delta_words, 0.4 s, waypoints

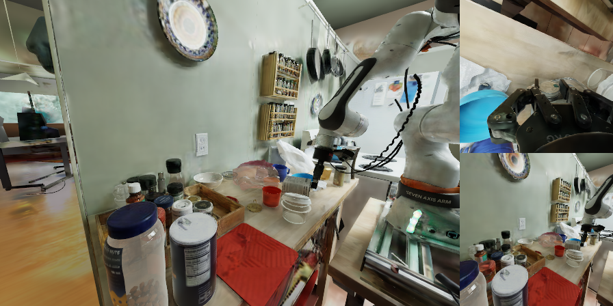R 371 279 660, -27 93 -23, -47 -34 -82, 42. Camera 333, 0 21 98, 100 -2 0

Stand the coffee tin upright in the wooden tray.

R left 47 up 125 near 12 tipnear 20 cw 17 tipright 1 close 40
